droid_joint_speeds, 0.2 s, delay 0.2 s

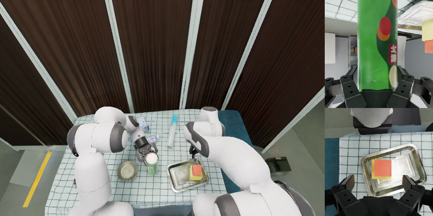R joints -8 -26 9 -156 6 110 135, 280 -237 219, -34 2 -94, 6 100 0, 85. L joints -2 29 -6 -121 -35 81 -65, 302 52 157, -85 -47 -25, 49 -87 0, 64. Camera -114 8 1139, 65 -3 -76, -6 -100 0

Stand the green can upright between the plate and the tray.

[0.00, 0.00, 0.00, 0.00, 0.00, 0.00, 0.00, 0.00, -0.01, 0.01, 0.01, 0.00, -0.01, 0.00, 0.00, 0.47]
